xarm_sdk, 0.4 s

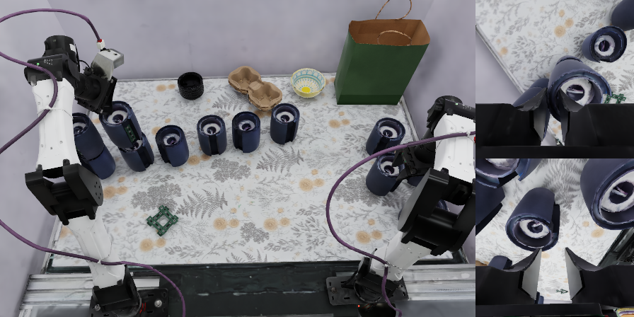R 266 -428 145, 7 -9 -99, -100 1 -7, 35. L 462 344 247, 50 -25 -83, -55 -83 -8, 17. Camera -178 11 952, 54 -1 -84, -6 -100 -3
right.set_servo_cartesian([265.6, -428.3, 144.9, -176.1, -5.2, -90.8])
right.set_gripper_position(324)
left.set_servo_cartesian([462.0, 343.7, 247.4, -174.7, -34.0, -36.2])
left.set_gripper_position(156)

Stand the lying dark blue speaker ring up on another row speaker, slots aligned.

right.set_gripper_position(321)
left.set_servo_cartesian([465.9, 338.8, 236.1, -177.5, -33.5, -35.7])
left.set_gripper_position(0)
